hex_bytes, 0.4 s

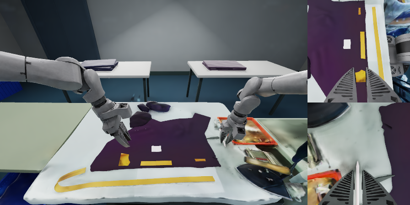R 432 631 518, 2 99 11, -98 0 22, 22. L -135 488 404, 31 95 1, 1 0 -100, 30. Base. Camera 647, -1 54 84, 100 1 0

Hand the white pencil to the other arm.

7F77FD800800800800FFF8008057FC800800800BD8800800800
